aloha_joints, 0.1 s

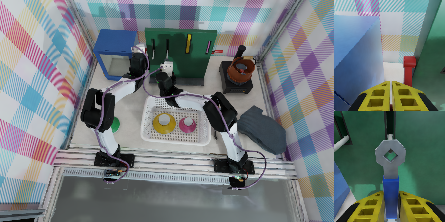R joints 50 126 87 24 48 12, 471 61 183, 99 2 -17, 1 -100 -1, 16. L joints -18 102 67 18 -21 -6, 522 202 221, 96 8 -27, 8 -100 1, 2. Camera -182 30 944, 46 2 -89, 5 -100 0
[-0.312, 1.773, 1.168, 0.312, -0.372, -0.111, 0.02, 0.878, 2.197, 1.526, 0.415, 0.832, 0.211, 0.17]

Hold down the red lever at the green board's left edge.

[-0.312, 1.778, 1.164, 0.287, -0.364, -0.110, 0.02, 0.868, 2.207, 1.543, 0.403, 0.822, 0.208, 0.00]
